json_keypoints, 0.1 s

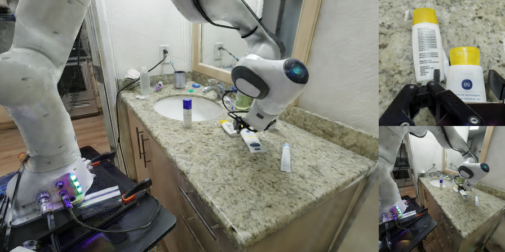R 565 -269 25, 39 50 -78, 78 -63 -1, 65. Camera -92 -594 388, 65 62 -44, 69 -72 0
{"arm": {"points": [518.0, -328.5, 118.5, 531.6, -242.2, 25.8, 598.0, -295.7, 25.1]}}

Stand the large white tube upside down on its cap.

{"arm": {"points": [519.8, -328.7, 110.9, 532.9, -244.5, 16.1, 599.2, -299.0, 15.8]}}
